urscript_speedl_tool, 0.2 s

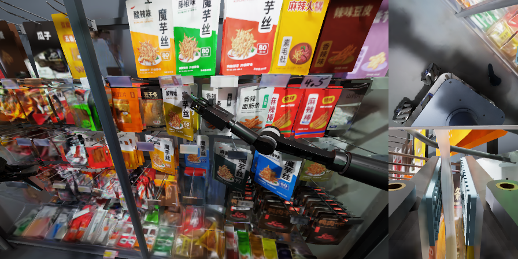R -29 65 530, -76 -42 50, 55 0 84, 11. L -493 306 246, 1 96 29, 77 -19 61, 84. Base. Camera 503, 0 38 93, 100 1 0

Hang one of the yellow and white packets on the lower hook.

speedl(in_tool([-0.006, -0.003, 0.012, 0.00, 0.00, 0.00]), a=5) # right
rq_move(253) # right
speedl(in_tool([0.000, 0.000, 0.000, 0.00, 0.00, 0.00]), a=5) # left
rq_move(0) # left
set_base([0.000, 0.000, 0.00])
